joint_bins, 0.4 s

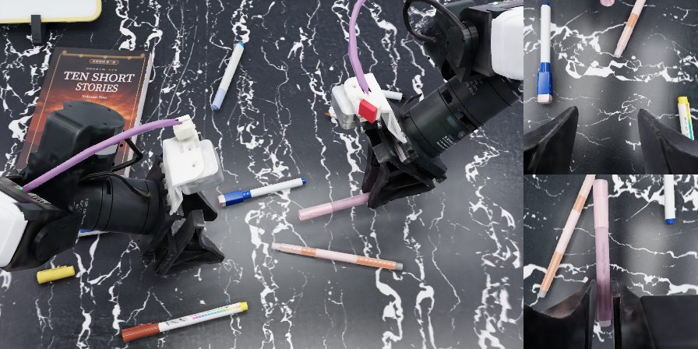R joints 12 103 67 -59 -49 -91, 268 -140 61, -22 71 -67, 97 24 -7, 10. L joints -33 86 30 17 42 25, 225 44 47, 15 -87 -46, -98 -19 5, 52. Camera -117 -2 701, 54 -2 -84, -2 -100 1

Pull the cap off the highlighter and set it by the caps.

155 121 118 166 133 176 0 122 136 131 137 124 123 150
